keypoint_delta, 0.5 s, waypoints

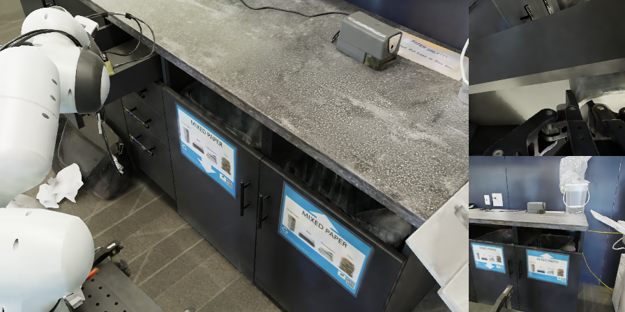R -429 834 1213, -1 84 55, -93 19 -31, 10. Camera 752, 0 70 71, 100 0 0

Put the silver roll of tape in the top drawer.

R493522511491495505509492512
